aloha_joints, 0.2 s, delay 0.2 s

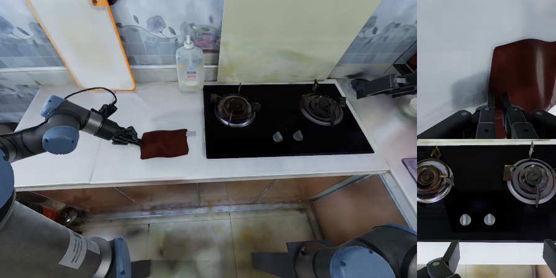R joints -73 -55 -111 -76 82 14, 379 -449 374, 48 0 -88, 0 -100 0, 88. L joints -70 -103 -125 -56 54 20, 481 247 18, 3 -62 -79, 3 -79 62, 9. Camera 69 -3 701, 52 -6 -85, -6 -100 3
[-1.230, -1.790, -2.173, -0.970, 0.940, 0.355, 0.10, -1.275, -0.955, -1.943, -1.325, 1.434, 0.240, 1.00]

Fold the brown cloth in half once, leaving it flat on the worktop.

[-1.235, -1.785, -2.167, -0.974, 0.947, 0.347, 0.00, -1.275, -0.955, -1.943, -1.325, 1.434, 0.240, 1.00]
